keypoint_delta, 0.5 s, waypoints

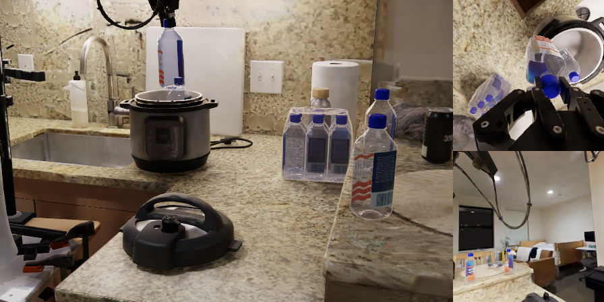R -152 71 1462, 16 98 11, -60 1 80, 29. Camera 377, 0 28 96, 100 0 0

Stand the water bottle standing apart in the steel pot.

R454542591475502524508501475
